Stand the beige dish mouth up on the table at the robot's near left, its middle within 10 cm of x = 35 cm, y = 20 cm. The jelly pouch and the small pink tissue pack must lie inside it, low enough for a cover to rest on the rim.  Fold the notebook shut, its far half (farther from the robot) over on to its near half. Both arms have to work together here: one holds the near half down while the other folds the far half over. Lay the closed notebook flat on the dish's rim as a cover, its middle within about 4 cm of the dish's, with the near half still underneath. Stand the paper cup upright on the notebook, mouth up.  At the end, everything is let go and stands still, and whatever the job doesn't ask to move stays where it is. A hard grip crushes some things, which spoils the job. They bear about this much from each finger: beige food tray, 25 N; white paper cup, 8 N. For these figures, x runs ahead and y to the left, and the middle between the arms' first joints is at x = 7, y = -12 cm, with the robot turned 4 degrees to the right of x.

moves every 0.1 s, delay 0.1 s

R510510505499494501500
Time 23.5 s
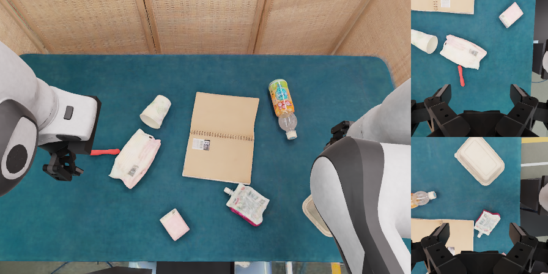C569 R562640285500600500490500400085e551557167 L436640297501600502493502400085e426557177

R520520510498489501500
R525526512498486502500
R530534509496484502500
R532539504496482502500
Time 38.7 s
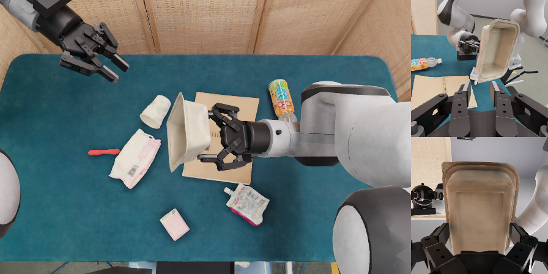C569 R493636305409460491506508401085e554562250 L454625336575546453459475412030e427561257

R471516518496508513500 L514508494
R474515518497508512500 L515508494
R476515518497508511500 L515508494
R479516516497507509500 L514507493502499498500
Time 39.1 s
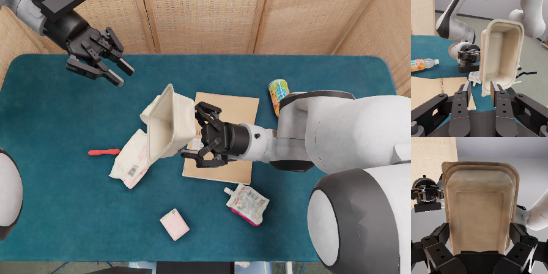C569 R484635308416446497502503400085e551567256 L457627334575545451458474413030e428561257

R483516515498507506500 L512505494502499498500
R489517513499506503500 L512504493502498498500
R494516511500506501500 L512504493502498498500
R497516510500506500500 L513504493502498498500
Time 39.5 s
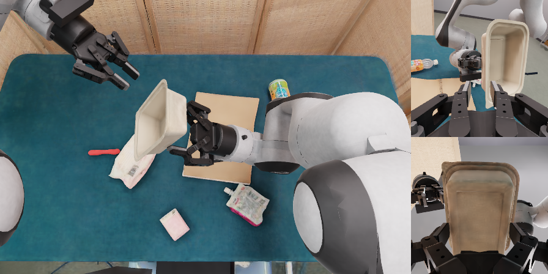C569 R479635309420440499501500400085e549571260 L459629333575544451458474413030e428560257

R498516509500506499500 L513504493502499498500
R498516508500506499500 L513505493502499498500
R498516508501506499500 L512504494502499498500
R498515506500505499500 L510503495502499498500
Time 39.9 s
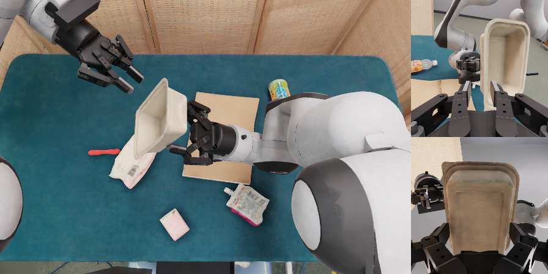C569 R479636310421439501499500400085e549572261 L462630331575544450458474413030e429559255

R497512504500503498500 L508502496503498498500
R498507503 L506501497503498498500
R499502502 L505500498502498498500
L505500498
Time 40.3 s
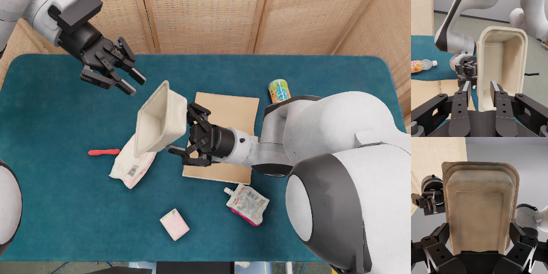C569 R479640311421439503496500400085e548574263 L462630331575544451458474413030e429559255

L505501498
L504501498
L503500498
R499499499 L502500499
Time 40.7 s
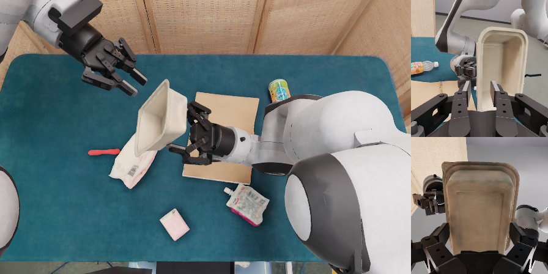C569 R479640312420440503495501400085e548574263 L463631331576544452459476412030e429558254

R499498498
R499498498
R500498498
R501499498
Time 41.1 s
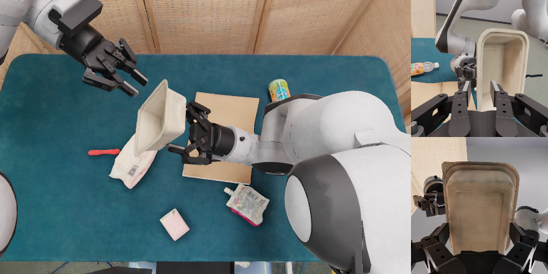C569 R479640312420440503495501400085e548573263 L464630330576544453459476412030e429558253

R501499498
R501500498
hold
hold
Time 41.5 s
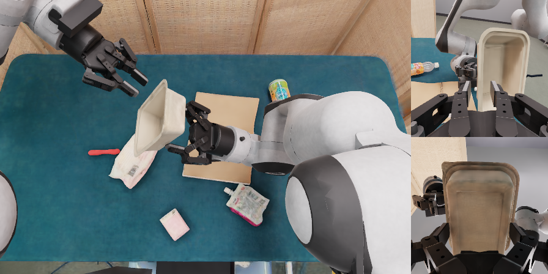C569 R479639312420440503495501400085e548573262 L464630330576544453459476412030e429558253

hold
hold
L509505495
L518510490
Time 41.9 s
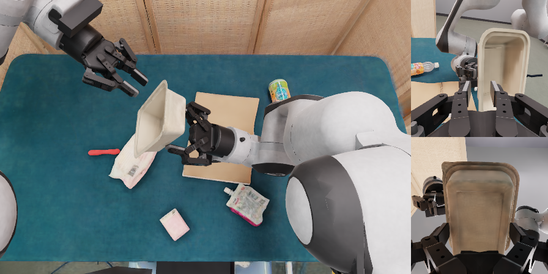C569 R479639311420440503496501400085e548573262 L464630330576544453459476412030e429558253

L525514485
L528515481
L523511482
L516507485
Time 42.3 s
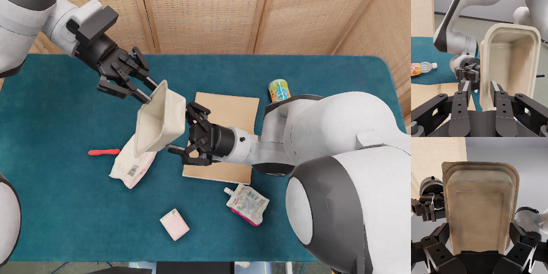C569 R479639312420440503496501400085e548573262 L471635327576544452458476412030e431557252

L510504488
L507502490
L505501493
L503499495
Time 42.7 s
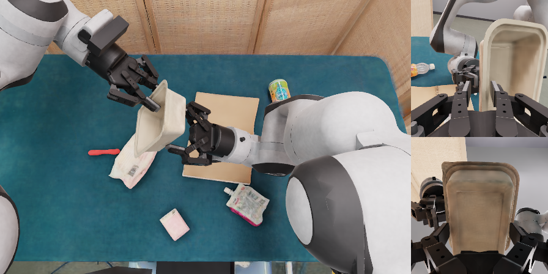C569 R479639312420440503496501400085e548573262 L475637324576544452458475412030e431556250

L501499496501500500480
L500498497501500500480
L500498498501500500484
L500499498501500500494
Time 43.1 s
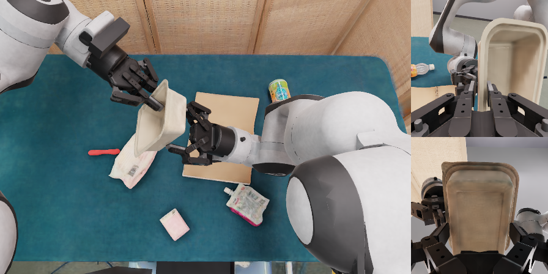C569 R479639312420441504495500400085e548573262 L475637324576544452458476412013e431556249

R498500499 L500499498
R498500499 L500499498
R498500499
hold
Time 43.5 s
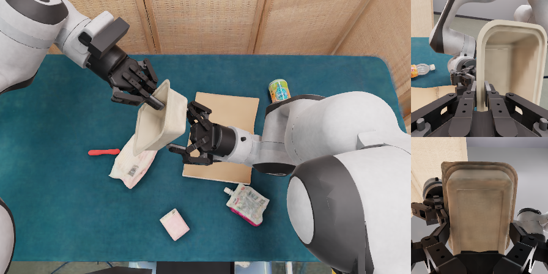C569 R479639312420441504495500400085e548573262 L475637324576544452459477412010e431556248

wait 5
R505503500 L495498500
R510506500 L490495500
R516509500 L485492499
R521512500 L481490500
R532518501 L473492497500500503500
